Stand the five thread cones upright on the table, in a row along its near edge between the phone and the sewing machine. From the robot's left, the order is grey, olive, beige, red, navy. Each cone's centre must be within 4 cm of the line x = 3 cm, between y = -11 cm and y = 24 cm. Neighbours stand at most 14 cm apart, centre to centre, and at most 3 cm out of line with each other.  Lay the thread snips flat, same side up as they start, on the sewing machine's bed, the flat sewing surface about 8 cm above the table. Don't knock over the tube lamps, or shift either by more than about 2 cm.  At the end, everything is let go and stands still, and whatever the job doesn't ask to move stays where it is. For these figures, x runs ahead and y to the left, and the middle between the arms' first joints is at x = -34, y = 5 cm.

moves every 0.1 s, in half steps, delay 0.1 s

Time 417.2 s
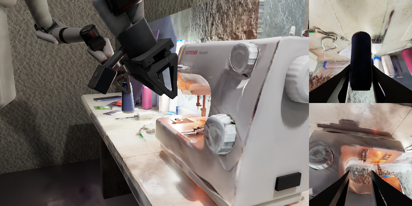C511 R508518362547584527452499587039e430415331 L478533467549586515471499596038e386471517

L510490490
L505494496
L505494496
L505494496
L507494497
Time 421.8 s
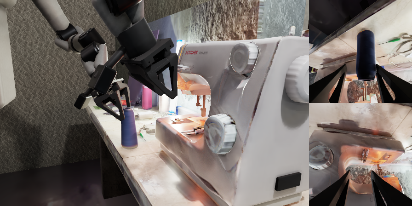C511 R508518362547584527452499587039e430415331 L481540408550586488521502598056e416480492

L510428550504498498513
L512430549504498498513
L508448542504498498515
L510458536504498498509
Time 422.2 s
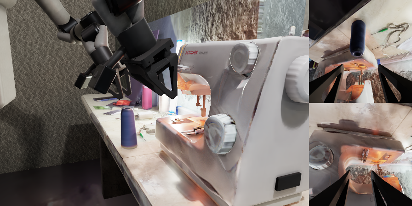C511 R508518362547584527452499587039e430415331 L481526414550585488521502598069e416473498

L502480526504498501505
L504490519
L501498513
L502500511
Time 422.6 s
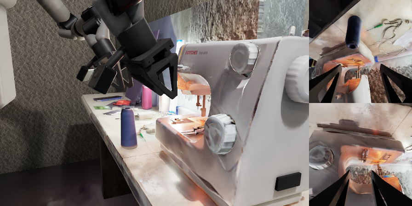C511 R508518362547584527452499587039e430415331 L482522416551585489521501598075e416470500

L502500511
L502498511
L500498510
L501498506
hold
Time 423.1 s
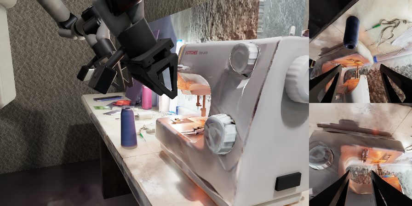C511 R508518362547584527452499587039e430415331 L482522417551586490520500598075e415469501

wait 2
L507508522499494502500e493498507
L524526579498480506500e478490526
L540548658498460513500e455476549
L545562736500442514500e434462564
